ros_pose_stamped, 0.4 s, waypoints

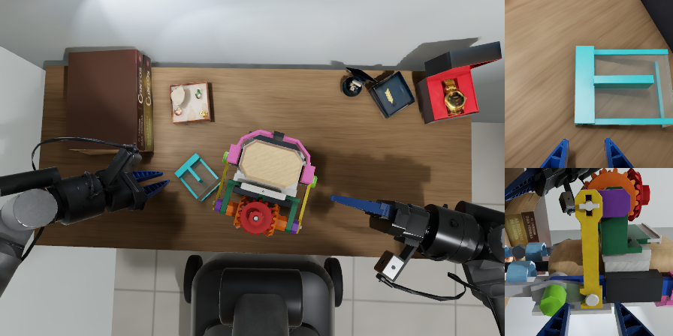R 278 -127 236, 27 96 0, 0 0 100, 31. L 314 248 51, 27 -64 -72, -66 -67 35, 24. Camera 292 5 858, 6 4 -100, 1 -100 -4
right_pose: {position: {x: 0.2780, y: -0.1273, z: 0.2357}, orientation: {x: 0.097, y: 0.702, z: 0.699, w: 0.099}}
right_gripper: {position: 0.0309}
left_pose: {position: {x: 0.3140, y: 0.2480, z: 0.0509}, orientation: {x: 0.879, y: -0.294, z: 0.247, w: 0.284}}
left_gripper: {position: 0.0239}

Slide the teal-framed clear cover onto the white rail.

right_pose: {position: {x: 0.2779, y: -0.1272, z: 0.2356}, orientation: {x: 0.097, y: 0.702, z: 0.699, w: 0.099}}
right_gripper: {position: 0.0317}
left_pose: {position: {x: 0.3239, y: 0.2234, z: 0.0184}, orientation: {x: 0.876, y: -0.304, z: 0.249, w: 0.279}}
